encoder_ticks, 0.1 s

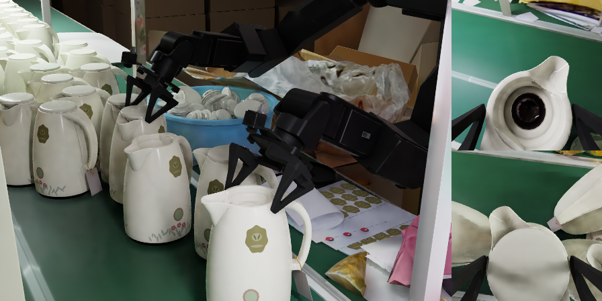R joints -40 39 36 -88 -47 -18 67, 565 -301 219, 59 6 -80, 13 -99 2, 95. L joints 29 12 10 92 -20 4 -73, 562 217 224, 69 20 -70, 29 -96 1, 99. Camera 1036 1059 664, -42 -83 -35, -89 45 0
1590,2496,2457,1049,1512,1842,2811,95,2383,2190,2167,3093,1820,2097,1219,99

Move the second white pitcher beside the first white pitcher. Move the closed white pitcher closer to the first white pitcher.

1612,2476,2452,960,1578,1703,2845,55,2365,2201,2097,3117,1781,2181,1213,59
